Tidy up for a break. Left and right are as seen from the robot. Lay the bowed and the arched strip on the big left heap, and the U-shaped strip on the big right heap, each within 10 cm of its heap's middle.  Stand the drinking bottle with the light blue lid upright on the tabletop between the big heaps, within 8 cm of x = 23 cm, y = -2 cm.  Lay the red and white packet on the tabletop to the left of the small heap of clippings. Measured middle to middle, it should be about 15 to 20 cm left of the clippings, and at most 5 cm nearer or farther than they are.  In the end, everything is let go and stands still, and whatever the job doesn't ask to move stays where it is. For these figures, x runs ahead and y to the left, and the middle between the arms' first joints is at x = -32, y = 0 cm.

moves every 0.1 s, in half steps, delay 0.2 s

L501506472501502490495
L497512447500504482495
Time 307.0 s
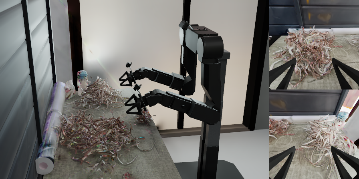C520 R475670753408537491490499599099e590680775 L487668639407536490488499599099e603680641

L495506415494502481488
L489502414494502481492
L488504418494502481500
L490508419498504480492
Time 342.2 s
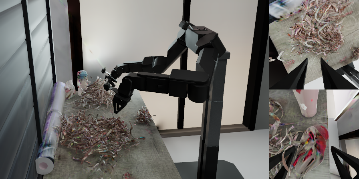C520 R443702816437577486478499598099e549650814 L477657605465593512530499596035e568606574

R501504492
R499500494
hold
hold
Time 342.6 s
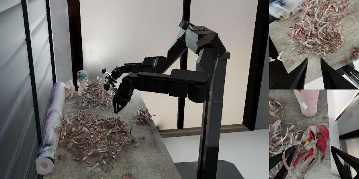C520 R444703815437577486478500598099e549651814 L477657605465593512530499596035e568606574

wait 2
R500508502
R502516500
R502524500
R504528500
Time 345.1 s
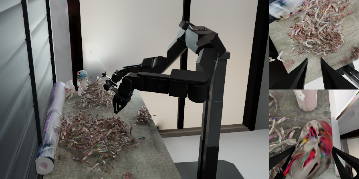C520 R444710816437576486479501598099e547651813 L477657605465593512530499596035e568606574

R502500504500500498460
R502500504500500498460
R500498504500500500460
R495476512
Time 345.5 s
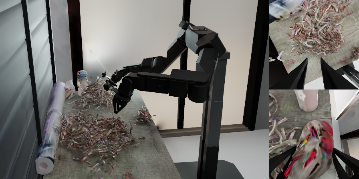C520 R444710816437577486479501598091e547650813 L477657605465593512530499596035e568606574

R490454519
R490422515
R490392519501502508490
R490364517503500512490
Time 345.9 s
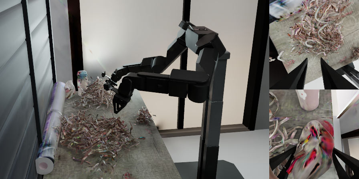C520 R445708815441579484478503597091e547650813 L477657605465593512530499596035e568606574

R501362512503500508490
R512366497503500508490
R518368480501498510490
R526404458501490510490
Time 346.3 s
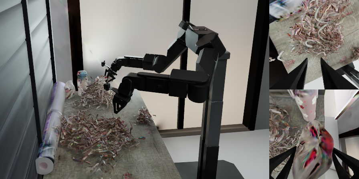C520 R445687817441579485479502598091e551650816 L477657605465593512530499596035e568606574

R531436447503486510490
R538460442501484506490
R524474460500490504490
R521478456501490506490
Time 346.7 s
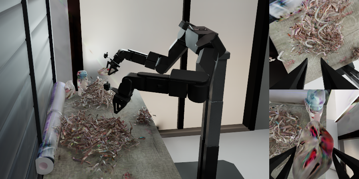C520 R450672810440578482473501596091e555652817 L477657605465593512530499596035e568606574

R532486443500490504490
R541488430500486504490
R527490448498490504490e522506504
R525484452500490504490e519500510
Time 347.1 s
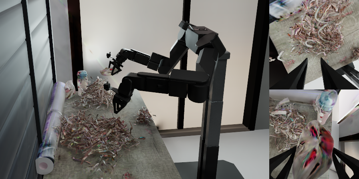C520 R456670801441578479467500594091e559654816 L477657605465593512530499596035e568606574

R536488445504488502490
R543486434502486504490
R529490451500488502490
R528490443498488502490e513498509
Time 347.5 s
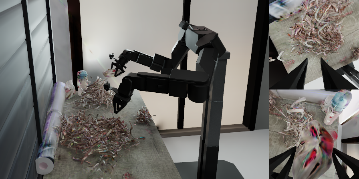C520 R462669792442577476461500592091e563656816 L477657605465593512530499596035e568606574

R534490439500488502490e517494512
R545492428504484502490
R531490455502490504490
R527488450500488504490e509496509
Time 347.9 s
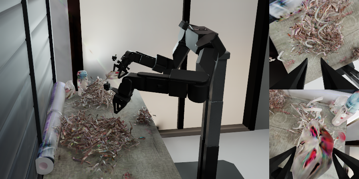C520 R467669780444578471455501589091e565657816 L477657605465593512530499596035e568606574

R534494439500488502490e507496507
R546494424502482502490
R531490453502488502490
R527490452500490502490
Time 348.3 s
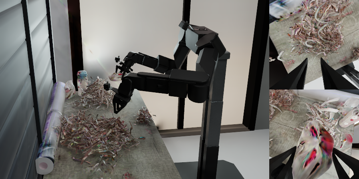C520 R473669770446577467449501586091e567658816 L477657605465593512530499596035e568606574

R532494439498490502490e498498502
R540494420498486504490e496498500
R533496447502486502490
R527494454502490502490
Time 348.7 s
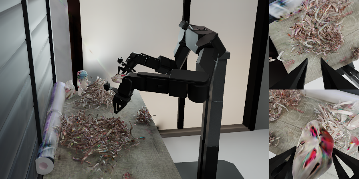C520 R478668760448577464444501583091e567658815 L477657605465593512530499596035e568606574

R530496443500490502490
R538494419498484502490e487506487
R530492441496488502490e486496499
R527492448500490502490
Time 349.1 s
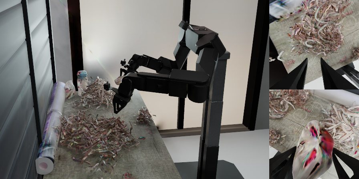C520 R483669750450578461438500579091e566659813 L477657605465593512530499596035e568606574

R522488446502492504490
R530488425497486506490
R522486438494490503490e479502488
R522488446498492504490e477496492
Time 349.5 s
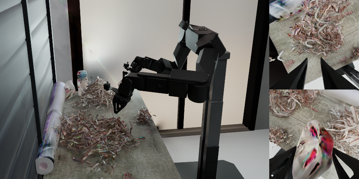C520 R488671739453579459434499575091e564660811 L477657605465593512530499596035e568606574

R522490444502488504490
R529492429500488504490
R522490444496492504490
R522488440494490501490e476504479
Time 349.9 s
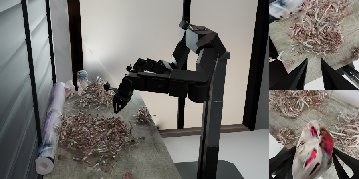C520 R493672728455578457430499571091e560662807 L477657605465593512530499596035e568606574

R520492438498490502490e468502477
R526494426500486504490
R519492448498492502490
R520496444496492502490
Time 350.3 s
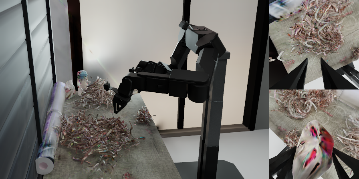C520 R497672717458578454426499567091e556664801 L477657605465593512530499596035e568606574

R516498441500492504490e473504467
R526500424498490500490e466506456
R516494445498490502490
R515498449498492500490
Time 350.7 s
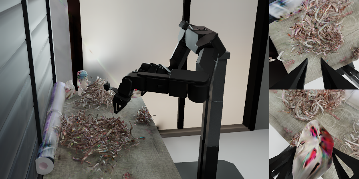C520 R501673705460578452422499563091e553667794 L477657605465593512530499596035e568606574

R518502443500492500490
R524502424498490500490
R518496443496492502490e477500466
R513500451498494500490e475496471
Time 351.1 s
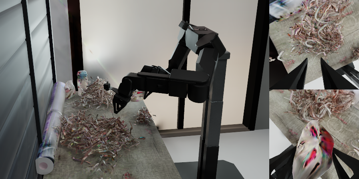C520 R505674694463578449419499558091e550668786 L477657605465593512530499596035e568606574

R513502447502492502490
R521506432500490500490
R520498444496492500490
R515498451498494502490
